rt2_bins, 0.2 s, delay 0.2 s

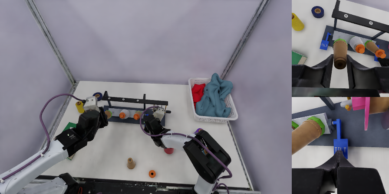R 365 -49 45, 80 18 -57, -4 -94 -35, 0. L 317 188 201, 91 5 -42, 13 -98 16, 31. Camera -73 -54 849, 63 3 -77, 5 -100 0

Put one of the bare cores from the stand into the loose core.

0 136 130 147 131 127 132 255 126 123 132 106 139 112 255
